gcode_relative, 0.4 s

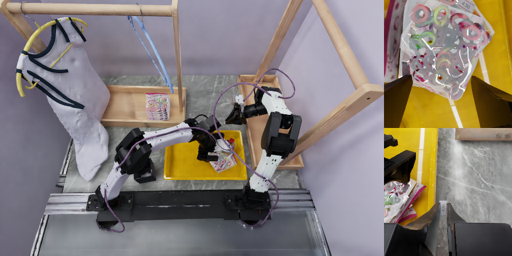R 352 -229 121, -1 91 -43, 100 1 -1, 10. L 219 -145 43, -19 -52 -83, -95 31 2, 84. Camera -123 -39 936, 47 -2 -88, -1 -100 1

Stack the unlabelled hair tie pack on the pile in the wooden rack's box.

T1 G91 G1 X0.0 Y0.0 Z0.0 A0.0 B0.0 C0.0 S0.0
T2 G91 G1 X-0.4 Y0.3 Z-0.9 A0.2 B0.1 C0.0 S60.1
